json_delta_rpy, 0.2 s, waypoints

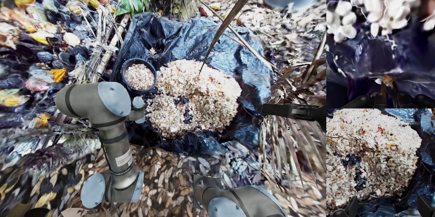R 372 -345 522, 47 -1 -88, -2 -100 0, 88. L 617 335 4, 47 41 -78, -76 64 -12, 12. Camera 226 -38 807, 37 11 -92, 13 -99 -7

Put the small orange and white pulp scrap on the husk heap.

{"right": {"position": {"x": 0.0, "y": 0.0, "z": 0.1}}, "left": {"position": {"x": -12.2, "y": -5.8, "z": 11.4}, "rotation": {"roll": 0.1, "pitch": 4.6, "yaw": -7.5}, "grip": 0.00}}
